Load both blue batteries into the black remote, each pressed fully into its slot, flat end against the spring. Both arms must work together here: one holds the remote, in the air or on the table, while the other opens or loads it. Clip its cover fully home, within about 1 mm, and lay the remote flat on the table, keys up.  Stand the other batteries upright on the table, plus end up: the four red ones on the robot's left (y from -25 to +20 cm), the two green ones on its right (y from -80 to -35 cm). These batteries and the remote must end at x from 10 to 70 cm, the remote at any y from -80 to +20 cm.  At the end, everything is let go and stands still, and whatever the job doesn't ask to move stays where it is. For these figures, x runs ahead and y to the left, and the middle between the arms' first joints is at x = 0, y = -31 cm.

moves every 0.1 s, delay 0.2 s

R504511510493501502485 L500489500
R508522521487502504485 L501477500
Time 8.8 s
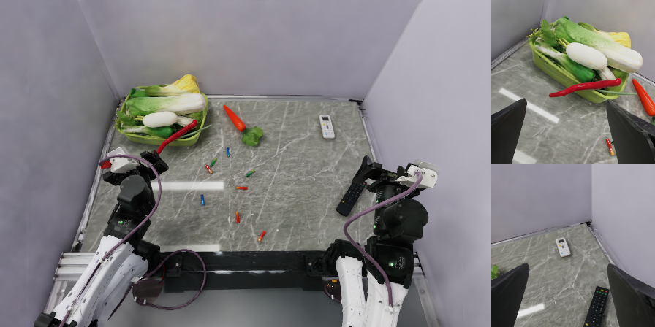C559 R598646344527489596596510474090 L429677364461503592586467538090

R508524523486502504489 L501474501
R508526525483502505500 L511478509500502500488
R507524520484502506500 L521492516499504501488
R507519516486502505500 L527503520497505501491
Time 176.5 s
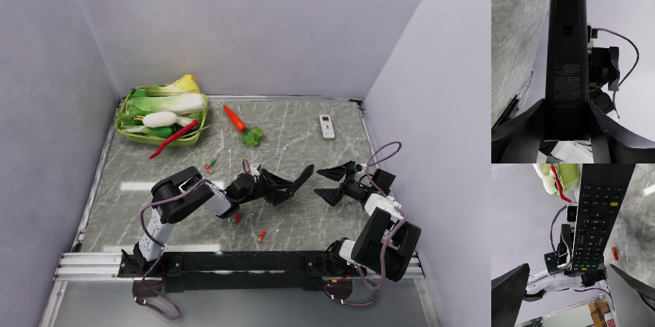C559 R573707362426526563507595469089 L551713357591514539499407536047

L500490501502499498490
L500496500
L500500501
L500504500
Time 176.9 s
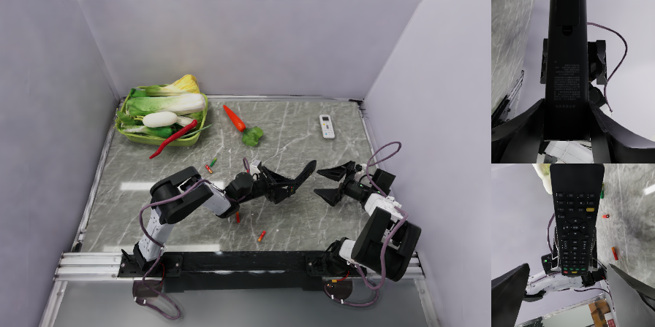C559 R573707362426526563507595469089 L552708357592508539494406533047

L500505500
L500505500
L500505500
L500505500
L500505500
L500505500
L500505500
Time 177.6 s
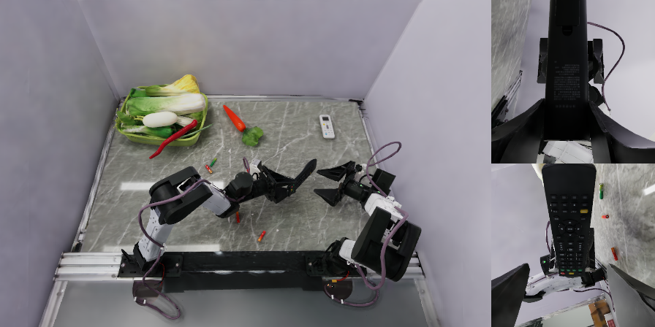C559 R573708362427526563507595469089 L552707358592507539494406532047

L500504500
L500503499
L500503499
L500502500
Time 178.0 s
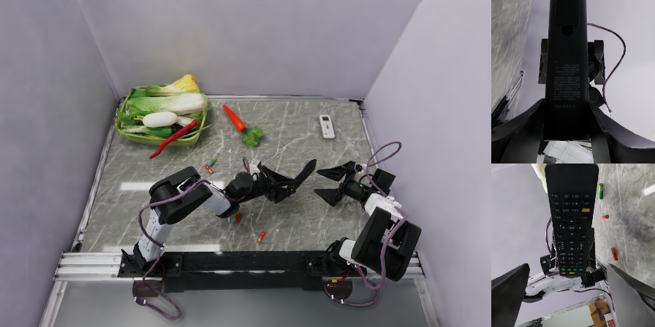C559 R573708362427526563507595469089 L552708358591508540494406533047

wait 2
R493503505499498501500
R486506511499495502500
R481508516499493502500
R482508518500494502500
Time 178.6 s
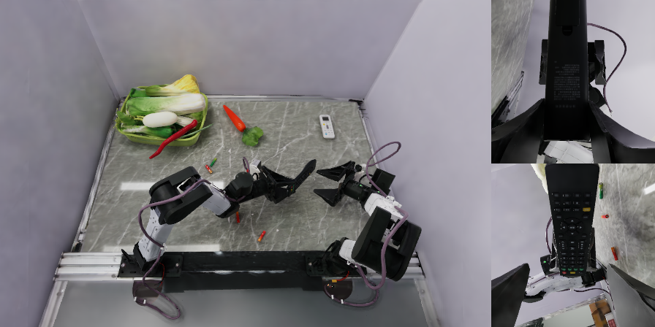C559 R572708362426526562507594468089 L552708358591508540495406533047

R489503517503496501500
R492500516504498500500
R493499514505498500500
R492498513504498499500
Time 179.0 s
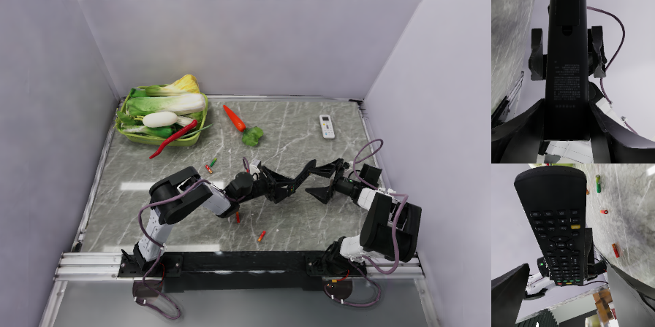C559 R566712366420526554506593463089 L552708358591508540495406533047

R493498512504498500500
R496497511504499499500
R497496511505500499500
R496495512505500499500
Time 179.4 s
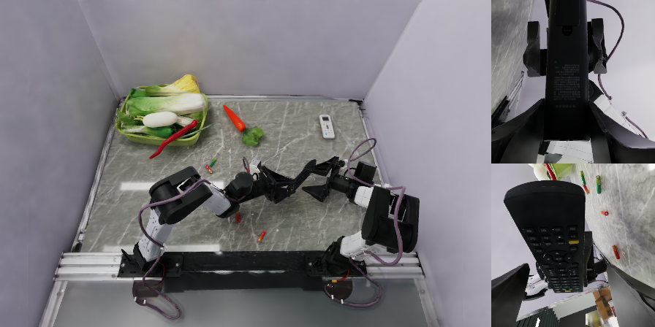C559 R563714368419526552506593463089 L552708358591508540495406533047

R494495512505500499500
R495496510505501499500
R498495509505501499500
R500495507505501499500
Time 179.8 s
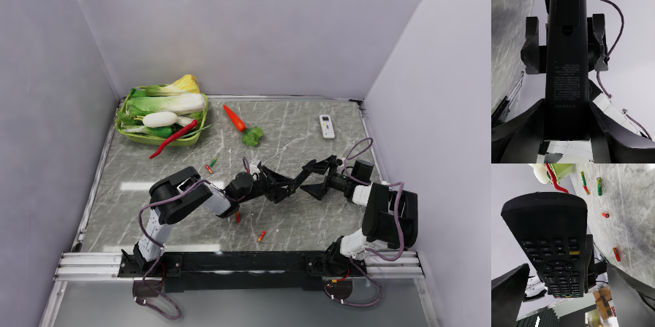C559 R561714369418525551506593463089 L552708358591508540495406533047

R501496505504501499460
R500497504503500499460
R500497503503500499460
R500497503503500499460
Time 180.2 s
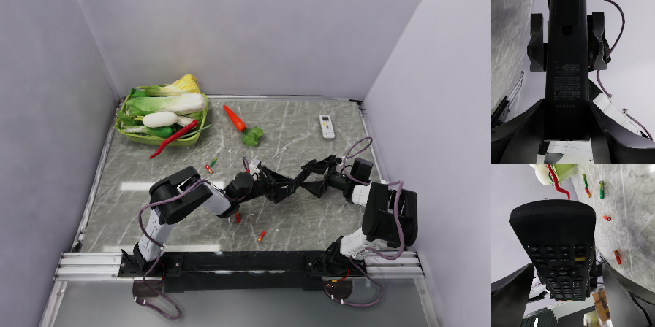C559 R561713371419525553506593465051 L552708358591509540495406533047

R500498502502500499460
R500498502502500499460
R500498502502500499460
R500498502
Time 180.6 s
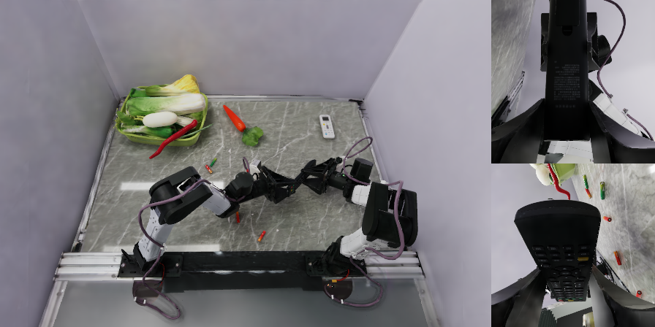C559 R561713371419525553506594465048 L552708358591509540495406533047

R500498502
R500499502
R500499501
hold
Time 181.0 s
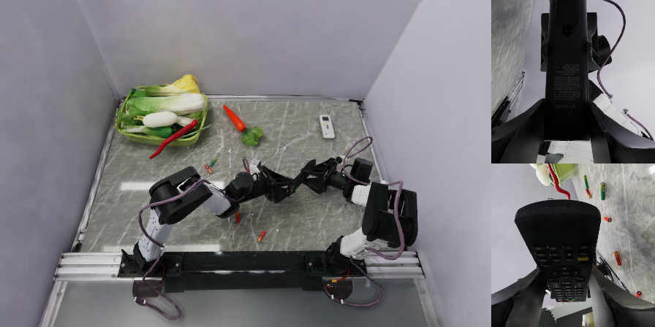C559 R561713371419525553506594466048 L551708358591509540495406532047

hold
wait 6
L500500499500501500522
L500500500500500500522
L500500499500501500540
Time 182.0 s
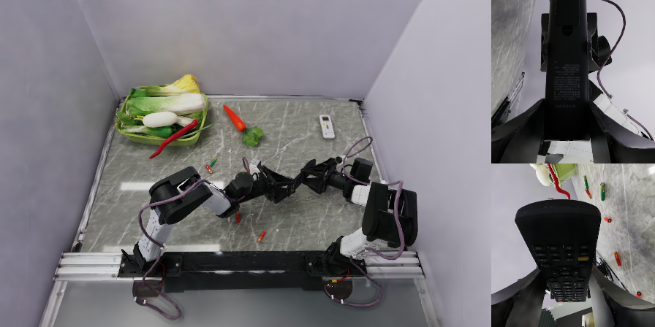C559 R561713371419525553506594466048 L551708358591509540495406532047

L500502499500501500524
L500503499499501501517
L500503499
L500504499
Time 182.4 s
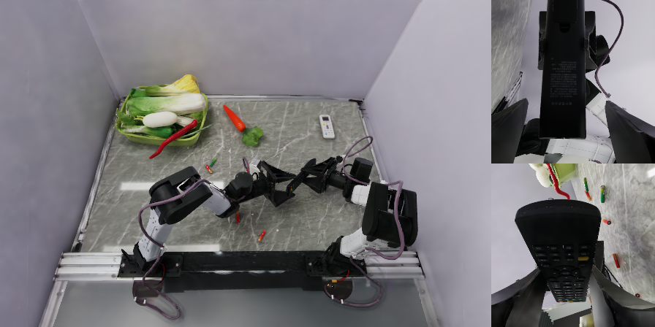C559 R561713372419525554507594468048 L551707358591507540493406532089

L500504500
L500504500
L487504498
L474504496
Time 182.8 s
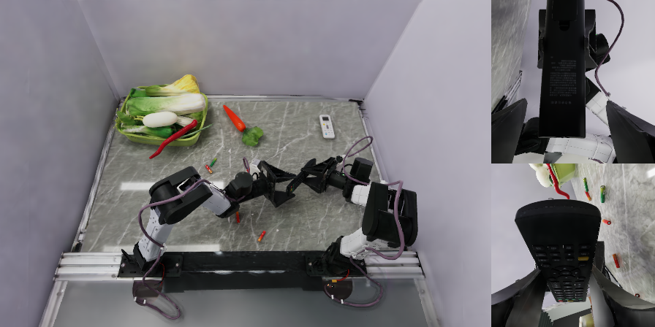C559 R561713372419525554507594468048 L552707357592507539494406532089

R502503496493502496490 L461505493
R504506493487503491490 L453499492
R506509491482506486490 L453480491503499497500
R508512490480507482490 L454467489505500495500
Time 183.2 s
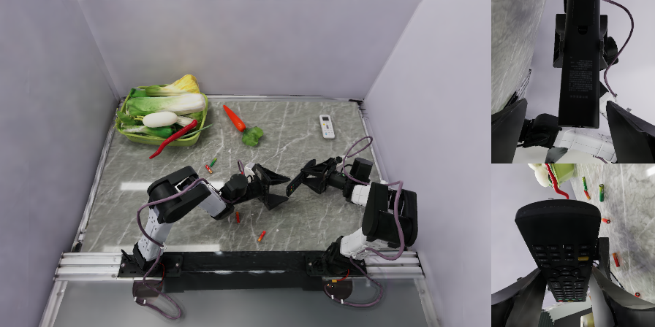C559 R561714371420528553509593464048 L543714356591515539499407537089

R506516489482506486490 L467469490506501495500
R505521487480505485490 L467472490505501496500
R506521486479505483490 L465479489504501498500
R505516490484504485490 L469488489
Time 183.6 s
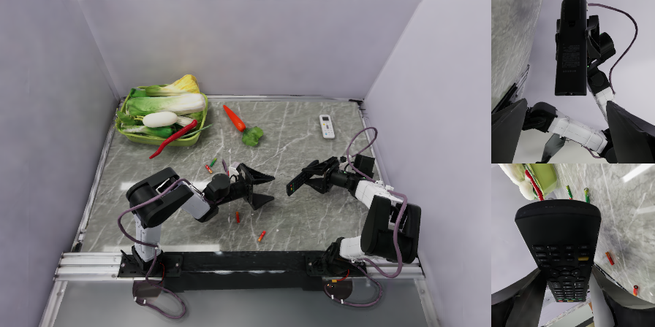C559 R563714369427545552519586452048 L532706355591509540495406535089

R507512490485503483490 L479490492
R508514489484503481490 L492496494
R509515488481502478490 L495503493
R510516487481501476490 L495503495
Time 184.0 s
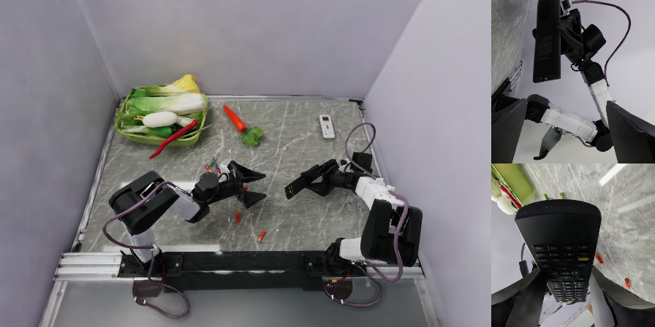C559 R564717367435560547528576441048 L526702354591507540492406533089

R511517485481501475490 L495502496
R512519483480500474490 L497500498
R513520482479499473490 L498498499
R514520483479498472490
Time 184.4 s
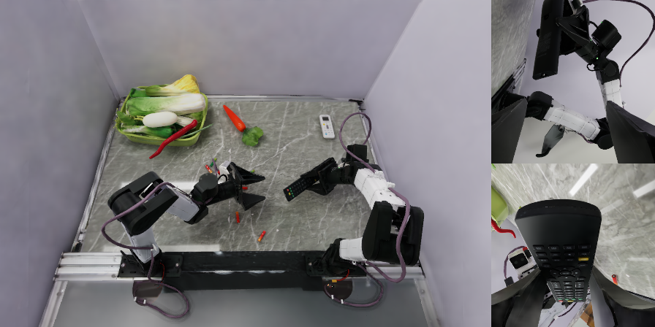C559 R565719365450579536544559432048 L525703353592508539495406533089

R516520483480498472490
R517519482481497471490
R517518482482496471490
R517517483482495471490
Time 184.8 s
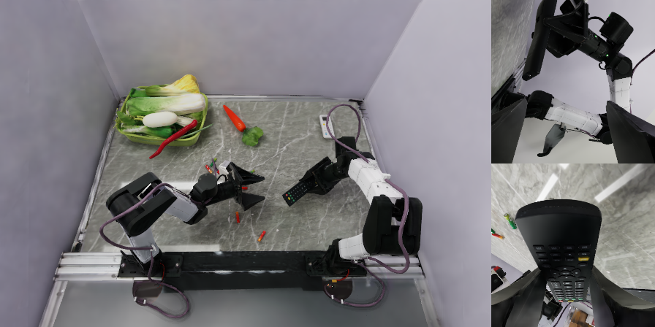C559 R566722363469593521559536428048 L525703352592508539495406532089

R517518484484495472490
R518519484485496473490
R518519486488499479490
R517517489491501485490
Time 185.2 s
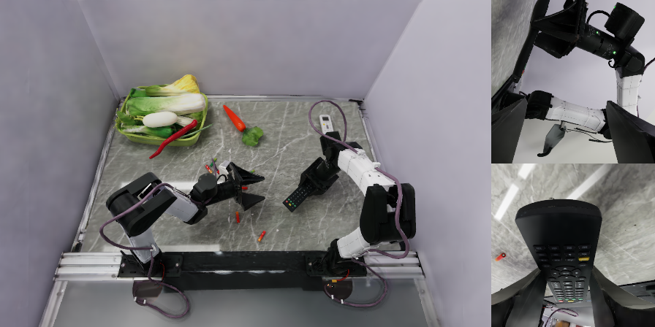C559 R567726360488599508571514431048 L525703352592508539495406532089

R515514492494503490490
R512514493496503492490
R511515493496503493490
R510518492496503493490
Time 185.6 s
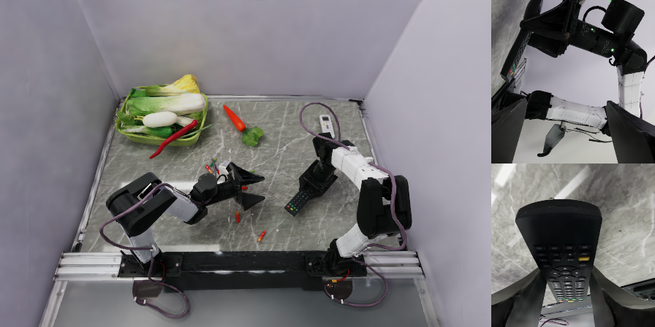C559 R568728359495600504573506432048 L525703352592508539495406532089

R510518491495503494490
R510516491495503494490
R509513492495503494490
R509512492496503494490
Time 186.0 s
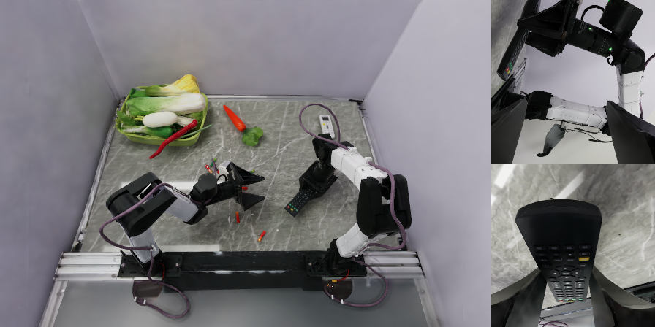C559 R569730359496600504573506432048 L525703352592508539495406532089

R509512491496503494490
R509511491496503494490
R508510491496503495490
R506506494497502496490
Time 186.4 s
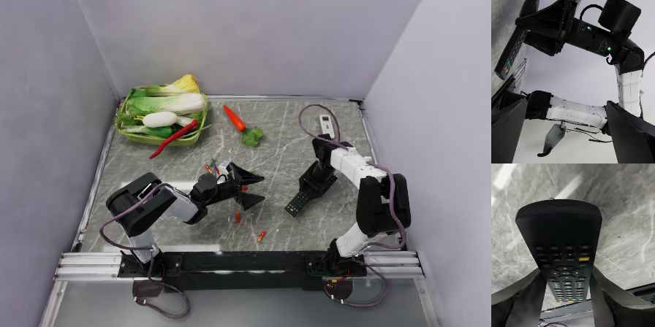C559 R569731358498600503572503431048 L525703352592508539495406532089

R504503497498501498490
R502500499
hold
hold
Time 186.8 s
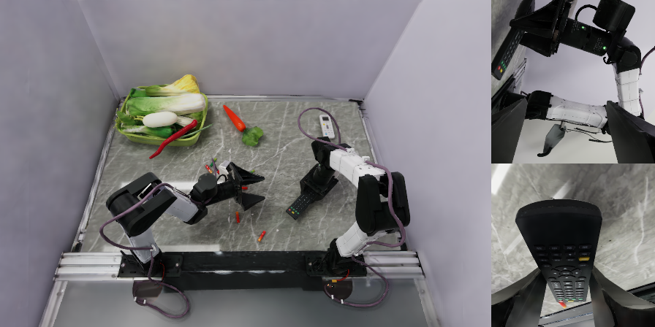C559 R571733357501600500571500430048 L525703352592508539495406532089

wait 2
R499505500 L492489502500498499500
R499511500 L484478503500496499500
R499514500 L470477506500492499500
R500514500500500500490 L462481508500489499500
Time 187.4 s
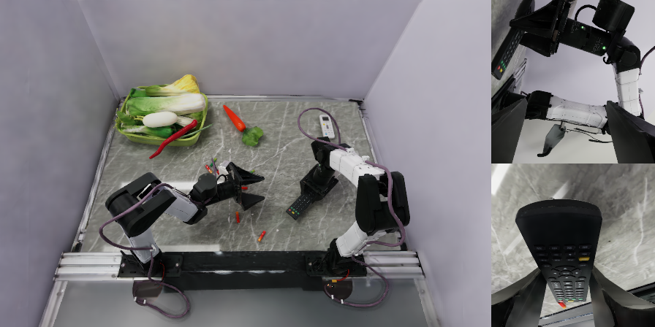C559 R571734357501600500571499430048 L523701353591509541494406533089

R499512502 L457495510498487501500
R499507503 L471507508496490502500
R499507503 L470506508496490502500
R499507502 L468502509497489501500
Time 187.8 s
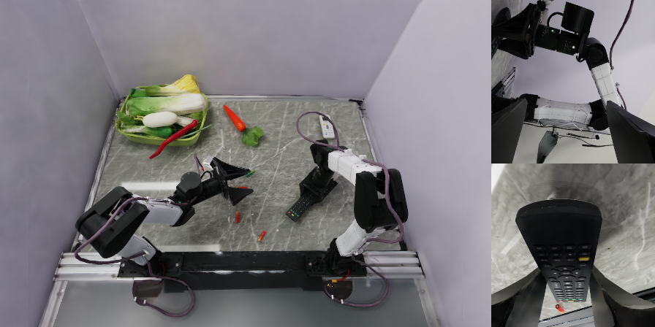C559 R571737357501600498571498430048 L510694355586505551488405529089

R499508502 L458500511497486501500
R500506501 L469499509498490501500
R500504501 L470501508498490501500
R500503501 L468505508496490502500
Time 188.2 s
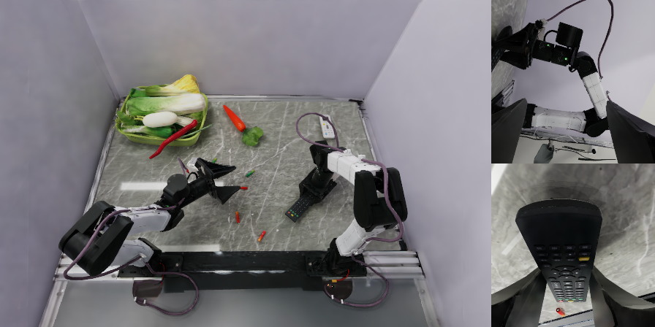C559 R571739357501600499571498430048 L499692358579504562484405527089

R500502501 L459506509496488502500
R500502500 L471503506497491501500
R500502500501500500514 L472504505497492501500
R500501500501500500510 L472508504495493502500
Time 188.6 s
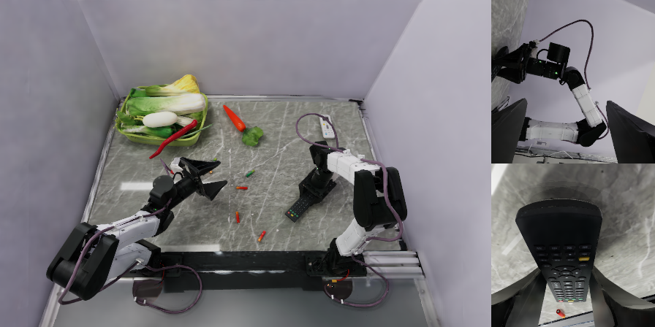C559 R571739357501600499571499430048 L486690361569503573480405523089

R500500500501500500510 L462508506495490502500
L472504504496493501500
R500499501500500500510 L474505503496494501500
R500499501500500500510 L473509503494495501500
